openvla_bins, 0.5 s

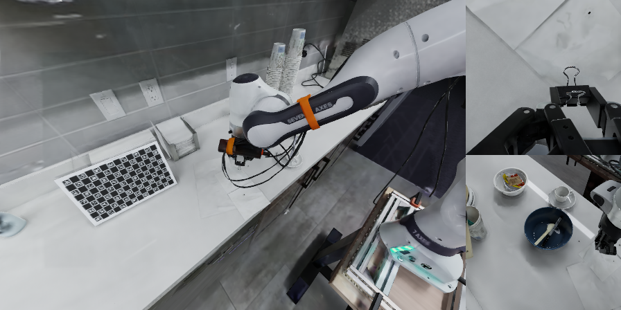R 31 29 673, -1 67 74, -98 -16 13, 32. Camera 601, 1 -67 -74

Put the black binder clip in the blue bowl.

128 128 128 129 128 129 52
